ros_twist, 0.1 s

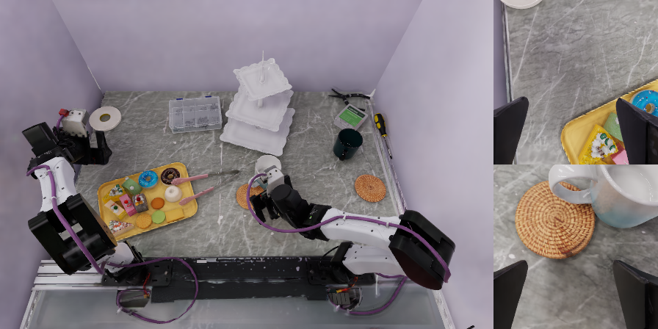R 214 -87 54, 69 43 -58, 54 -84 2, 90. L 342 454 160, 80 -9 -59, -11 -99 1, 90. Camera -183 4 944, 52 -3 -86, -1 -100 2

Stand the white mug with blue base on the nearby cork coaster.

right_twist: {linear: {x: 0.019, y: -0.041, z: 0.091}, angular: {x: -0.10, y: 0.17, z: -0.04}}
right_gripper: {position: 0.090}
left_twist: {linear: {x: 0.000, y: 0.000, z: 0.000}, angular: {x: 0.00, y: 0.00, z: 0.00}}
left_gripper: {position: 0.090}
